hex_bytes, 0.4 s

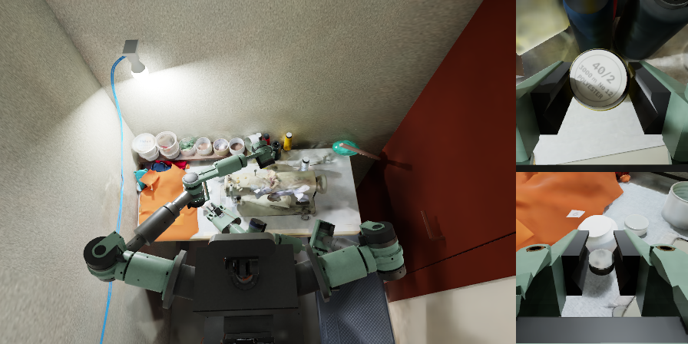R -234 1336 531, -58 50 65, 75 0 67, 18. L 18 1318 812, 6 91 41, 99 0 -14, 39. Camera 1428, -1 88 48, 100 1 0

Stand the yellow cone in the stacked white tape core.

8218128127F980B7F1D5B8077F980680980780590B
